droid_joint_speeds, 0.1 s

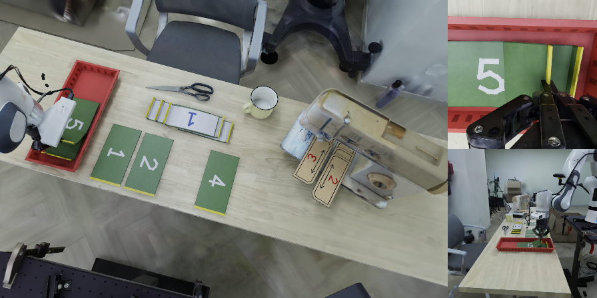R joints 43 39 -13 -116 20 154 -75, 513 284 63, 0 1 -100, -100 0 0, 4. Camera 302 -248 910, 34 1 -94, 21 -98 6

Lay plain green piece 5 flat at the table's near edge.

[0.02, -0.27, -0.17, 0.23, -0.19, -0.51, 0.08, 1.00]
